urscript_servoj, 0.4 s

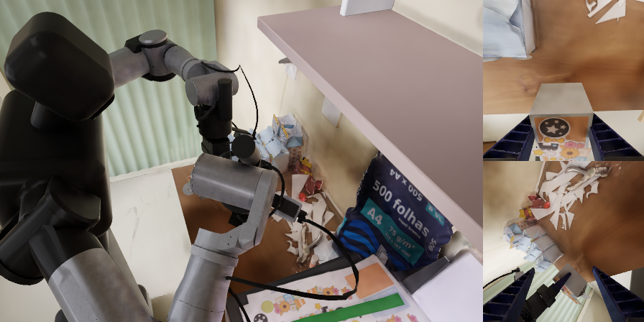R joints -45 -74 3 -119 -98 83 10, 388 -172 223, 39 46 -80, -64 -49 -59, 86. L joints -96 47 -67 -97 101 85 9, 343 13 112, -2 -16 -99, 12 -98 16, 62. Camera 189 -627 816, 24 68 -69, 94 -34 0
servoj([-0.7891, -1.2886, 0.0526, -2.0831, -1.7047, 1.4540, 0.1801]) # right
rq_move(43) # right
servoj([-1.6686, 0.8162, -1.1701, -1.6979, 1.7608, 1.4827, 0.1519]) # left
rq_move(102) # left

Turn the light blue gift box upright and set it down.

servoj([-0.6790, -1.2818, -0.0370, -2.1085, -1.7761, 1.3888, 0.4054]) # right
servoj([-1.6670, 0.8418, -1.1320, -1.6300, 1.8344, 1.4612, -0.0388]) # left
rq_move(106) # left
